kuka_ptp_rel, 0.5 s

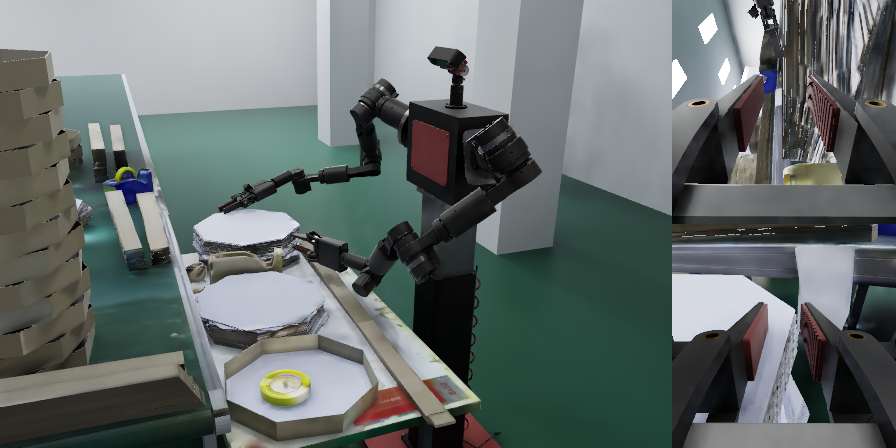R joints -124 77 138 -84 129 49 -88, 559 -633 142, 92 31 -26, 31 -95 -5, 27. L joints 31 99 20 -50 69 53 -64, 378 -252 125, 46 -89 -1, 0 1 -100, 36. Camera 929 1682 921, -32 -88 -34, -94 34 0

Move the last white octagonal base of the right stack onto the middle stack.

R: PTP_REL {A1 -2.11, A2 8.68, A3 -1.56, A4 -12.56, A5 -7.22, A6 -4.19, A7 3.98}
R: GRIP(27.7)
L: GRIP(36.4)
